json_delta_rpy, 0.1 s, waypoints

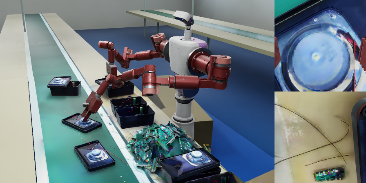R 386 -411 140, 1 0 -100, -3 -100 0, 92. L 662 -80 63, 57 -2 -82, -3 -100 0, 64. Camera 945 1677 874, -32 -88 -34, -94 34 0

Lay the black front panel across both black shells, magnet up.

{"right": {"position": {"x": -0.2, "y": -0.1, "z": 0.0}, "rotation": {"roll": 0.0, "pitch": 0.1, "yaw": 0.0}}, "left": {"position": {"x": -0.4, "y": 0.0, "z": -5.8}, "rotation": {"roll": -0.3, "pitch": 0.4, "yaw": 0.0}, "grip": 0.26}}
